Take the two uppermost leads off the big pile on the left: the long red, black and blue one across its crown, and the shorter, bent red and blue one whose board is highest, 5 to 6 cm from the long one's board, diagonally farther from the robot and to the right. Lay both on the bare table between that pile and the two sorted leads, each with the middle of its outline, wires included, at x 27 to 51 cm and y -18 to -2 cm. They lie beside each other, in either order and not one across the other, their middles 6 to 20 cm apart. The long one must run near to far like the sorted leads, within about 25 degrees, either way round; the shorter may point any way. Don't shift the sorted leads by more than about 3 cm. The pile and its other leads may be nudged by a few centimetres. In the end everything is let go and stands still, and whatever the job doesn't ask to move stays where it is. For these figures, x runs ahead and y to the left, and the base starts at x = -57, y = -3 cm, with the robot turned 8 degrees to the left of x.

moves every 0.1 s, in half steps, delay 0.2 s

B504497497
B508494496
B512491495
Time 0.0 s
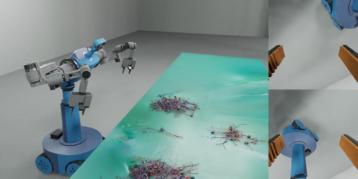C520 R406676614472595510414480452068 L480673848472596509416480449069

B514489494
B515489494
B514489493
B514489493
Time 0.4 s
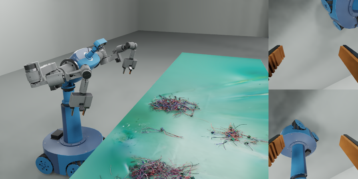C520 R407676611472595510414480453068 L481673845472596509416480449069

B515488493
B515488494
B515488494
B515488494
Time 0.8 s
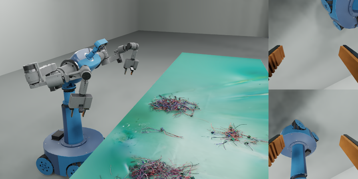C520 R408676606472595510414480454068 L486673839472596509415480451069

B515489493
B515489493
B514489493
B514488494
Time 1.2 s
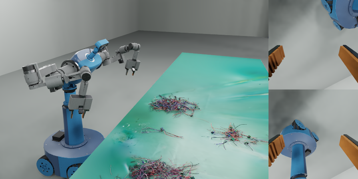C520 R409676602472595510413480455068 L489673834472596510415480452069

B514488494
B515488494
B515488493
B515489493
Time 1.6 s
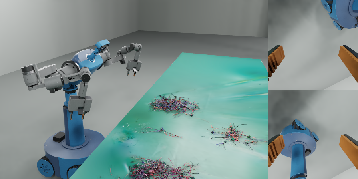C520 R409676596472595511412480456068 L493673827472596510414480453069

B515489493
B515489493
B514488494
B514488494
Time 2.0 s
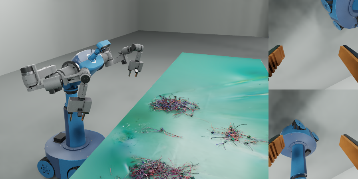C520 R410676592473595511412480458068 L497673821473596510413480454069

B514488494
B515489494
B515489493
B515489493
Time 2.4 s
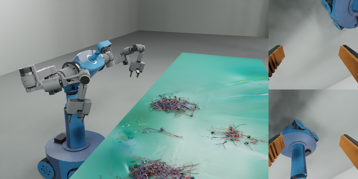C520 R410676587473595512411480459068 L500673815473596511413480455069

B515488494
B515488493
B515488494
B515488494
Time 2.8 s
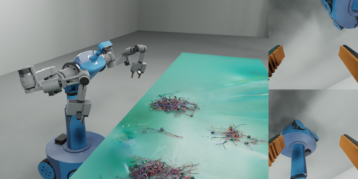C520 R411676582473595512411480460068 L504673809473596511412480456069

B515489493
B514489493
B514489493
B514488494
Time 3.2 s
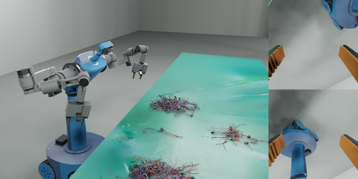C520 R411676577473595512410480461068 L507673803473596512412480458069

B515488494
B515488493
B515488493
B515489493
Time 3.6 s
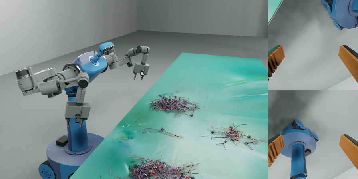C520 R411676572473595513410480462068 L510673797473596512411480459069

B515489494
B515489494
B515489494
B515488494
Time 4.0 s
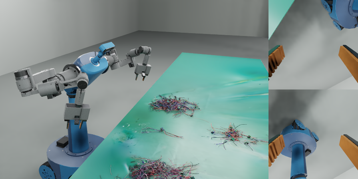C520 R412676567473595513409480464068 L514673790473596512411480460069

B515488493
B515488493
B515488493
B514489493
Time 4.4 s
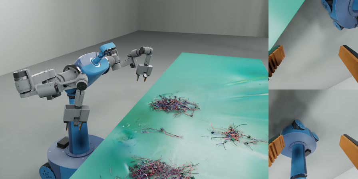C520 R412676563474595513409480465068 L517673784473596513410480461069

B514489494
B514489494
B515489494
B515488494
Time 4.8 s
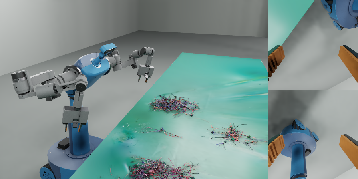C520 R412676558474595514408480466068 L520673778474596513410480462069

B515488493
B515488493
B515488493
B515489493
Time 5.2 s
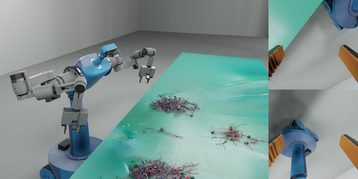C520 R412676554474595514408480467068 L522673773474596513409480463069

B515489494
B515489494
B515489494
B515488494
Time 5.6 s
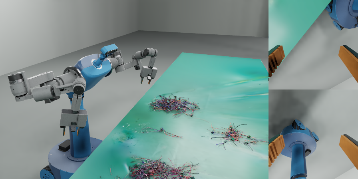C520 R412676549474595514407480468068 L525673766474596514409480465069

B514488493
B514488493
B515488493
B515489493
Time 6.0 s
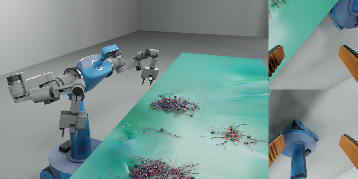C520 R412676543474595515407480470068 L528673759474596514408480466069

B515489493
B515489494
B515489494
B515488494
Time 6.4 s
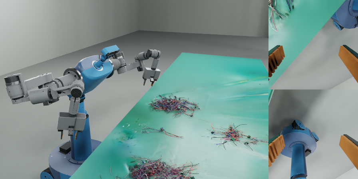C520 R411676539474595515407480471068 L531673753474596514408480467069

B515488494
B515488493
B515489493
B515489493
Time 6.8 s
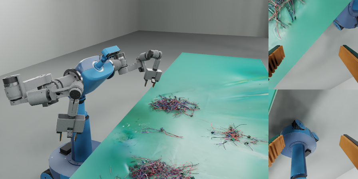C520 R411676533475595516406480472068 L534673746475596515407480468069

B514489493
B514489494
B514488494
B515488494
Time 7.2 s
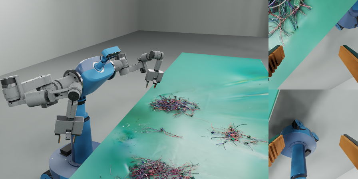C520 R411676529475595516406480473068 L536673740475596515407480470069

B515488494
B515489493
B515489493
B515489493
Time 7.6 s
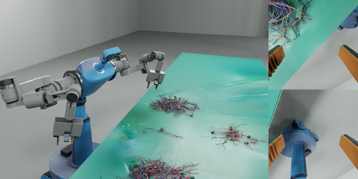C520 R411676524475595516405480475068 L539673733475596515406480471069

B511492495
B507494498
hold
hold
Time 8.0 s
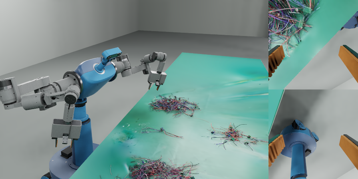C520 R410676520475595517405480476068 L541673727475596516406480472069

hold
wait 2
L506502498502492499500
L509502496501486497500
L520504494501472494495
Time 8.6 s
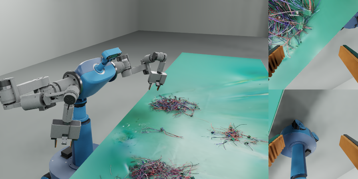C520 R410676519475595517405480476068 L541673726475596516406480473069

L530508490502460492495
L537510488502448489492
L545510488501440487493
L546510487501438487492
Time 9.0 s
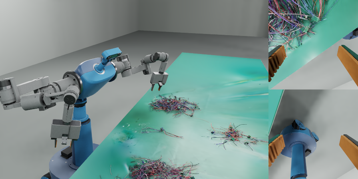C520 R410676519475595517405480476068 L546675724477597511416486448063

L546512487504436488493
L548512486504436488491
L548512486503436486493
L547512488503436486492
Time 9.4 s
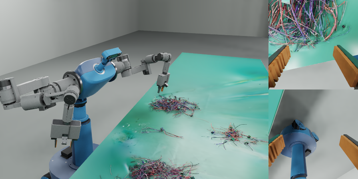C520 R410676519475595517405480476068 L555677722482598504445493417054

L547510488503436486493
L545510488502444489493
L537508488502452489494
L530508490503460491495
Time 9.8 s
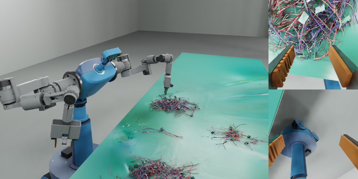C520 R410676519475595517405480476068 L567680719493600499498499400041

L524506494501468494500
L517504496499480496500
L508502497501488497500
L503500498502494499500
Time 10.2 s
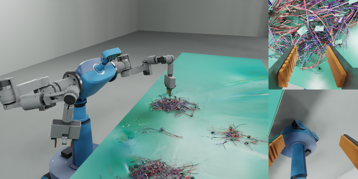C520 R410676519475595517405480476068 L573681717499600500527500404035

hold
hold
hold
hold
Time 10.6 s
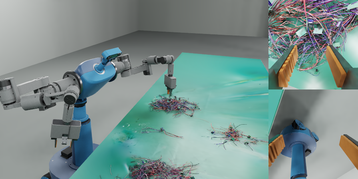C520 R410676519475595517405480476068 L574681716500600500530500405035

L507510503
L513520506
L519534511500498500500
L526544514
L521538510
L512530507
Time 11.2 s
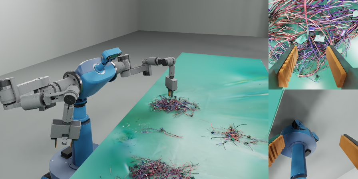C520 R410676519475595517405480476068 L577687718500600500531500405035

L507526503
L504526502
L501524502
L500520500
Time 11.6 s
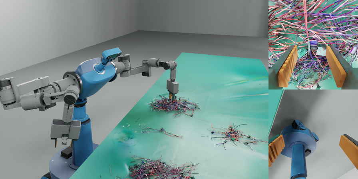C520 R410676519475595517405480476068 L580693720500600500532500405035

L502510499500498500494
L500502500500498500494
L500500500500500500489
L500500500500500500489
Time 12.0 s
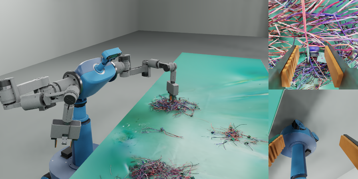C520 R410676519475595517405480476068 L580697720500600500532500405031

L500500500500500500489
L500500500500500500489
L500500500500500500491
L500500500500500500493
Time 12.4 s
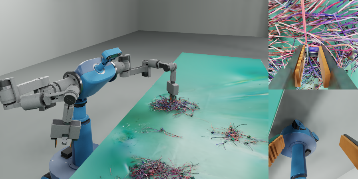C520 R410676519475595517405480476068 L580697720500600500532500405016

L500500500500500500493
L500500500500500500495
L500500500500500500495
L500500500500500500504
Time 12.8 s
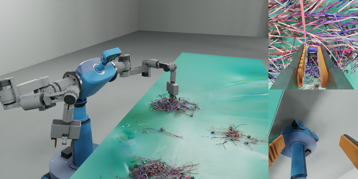C520 R410676519475595517405480476068 L580697720500600500532500405013

hold
hold
hold
L500490500497502499500
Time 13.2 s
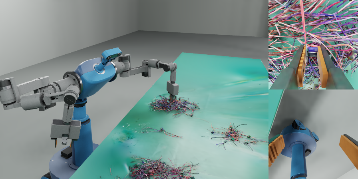C520 R410676519475595517405480476068 L580697720500600500532500405013

L502480499
L502470499
L500462500
L500452500
L500442500
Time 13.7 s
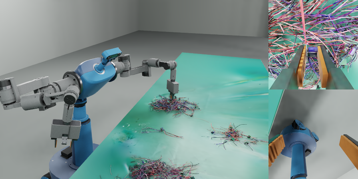C520 R410676519475595517405480476068 L580692719500600499531499405013

L500444500
L499454498
L499470498
L500480500
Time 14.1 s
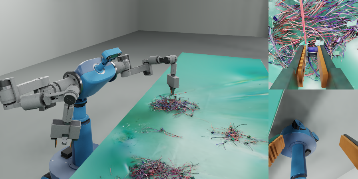C520 R410676519475595517405480476068 L580681720500600499532499405013

L500490500
hold
hold
hold
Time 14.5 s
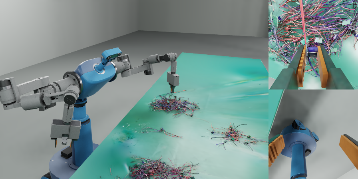C520 R410676519475595517405480476068 L580677720500600499532499405013

L495502489500504500500
L490502478500506500500
L481506455498514501500
L473510436497520502500
L463512414497526502500
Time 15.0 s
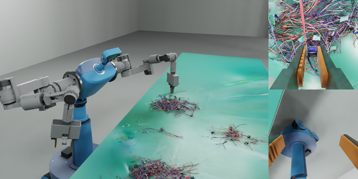C520 R410676519475595517405480476068 L579677716500600499528499404013

L455514398497532502500
L453514395494534502500
L453514394494534502500
L451516391497534502500
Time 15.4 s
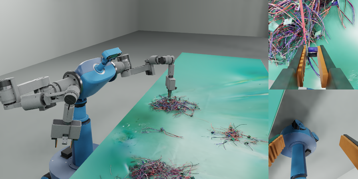C520 R410676519475595517405480476068 L572679701498600497511497401013

L451516391497534502500
L451514391494536502500
L452516396494534502500
L454516399497532502500
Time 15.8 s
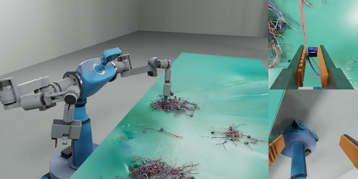C520 R410676519475595517405480476068 L560683674495600493482492402013

L456514402497530502500
L461522413497526502500
L463528424498522501500
L469538437498516501500
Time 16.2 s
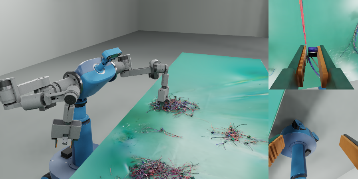C520 R410676519475595517405480476068 L551686653492599491460489409013

L472548442497514499500
L480550458497508499500
L486550471498504501500
L492540484
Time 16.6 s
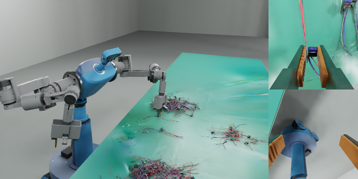C520 R410676519475595517405480476068 L545695640490599491449487415013

L496530493
L499524498
L500520500
L500510500
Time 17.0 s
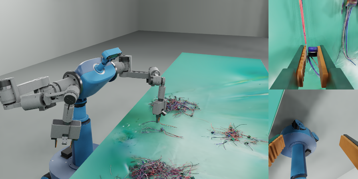C520 R410676519475595517405480476068 L543702637490599490448486415013

hold
hold
hold
L500500500500500500520
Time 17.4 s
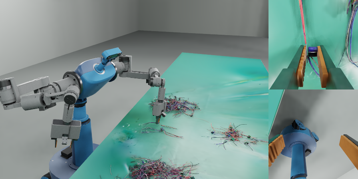C520 R410676519475595517405480476068 L543705637490599490448486416013

L500500500500500500520
L500500500500500500506
hold
hold
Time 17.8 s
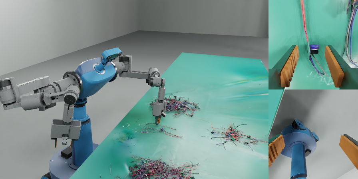C520 R410676519475595517405480476068 L543705637490599490448486416032

hold
L501490502
L503478501
L503458501
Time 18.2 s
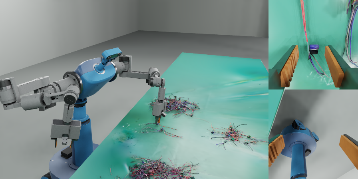C520 R410676519475595517405480476068 L543705637490599490448486416032

L501442502
L511426517501506497500
L517414530502514496500
L538436561503526493500
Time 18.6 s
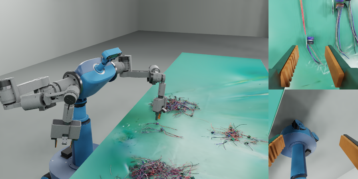C520 R410676519475595517405480476068 L544695637490599491447487416032

L555464588504538488500
L559480598504540488500
L559488597505540489500
L560490599505538489500
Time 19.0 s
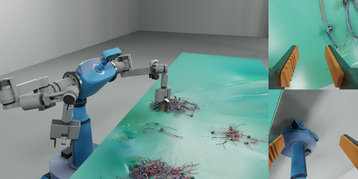C520 R409676519476595517405480477068 L552683651495600495427492432032

L560492599504540488500
L560492602504540488500
L561490603504540488500
L559492600504540488500
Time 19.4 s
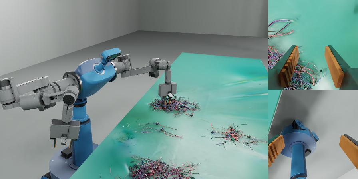C520 R409676519476595517405480477068 L563681669501600498410500456032

L557492597504540488500
L553492587503532491500
L545494576503528491500
L535496561503524493500
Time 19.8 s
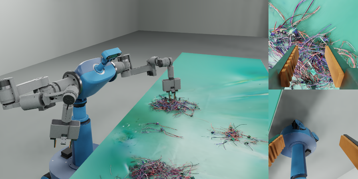C520 R409676519476595517405480477068 L576679690511599499401510488033

L529496551501518494500
L518496531501512497500
L509498518502506499500
L505500508
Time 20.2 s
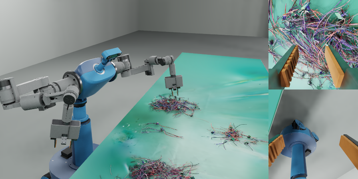C520 R409676519475595517405480477068 L585678705516599499402516508033

hold
hold
hold
L497512499
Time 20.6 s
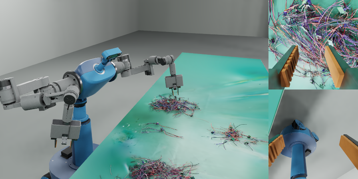C520 R409676519475595517405480476068 L586678707517599499402517511033

L497524499
L497540502497498499500
L496554501
L497548502
L498536501
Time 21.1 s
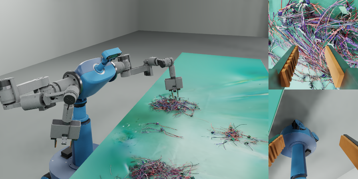C520 R409676519475595517405480476068 L585682707517599498402517510033

L501530502
L503528501
L503524501
L503520501
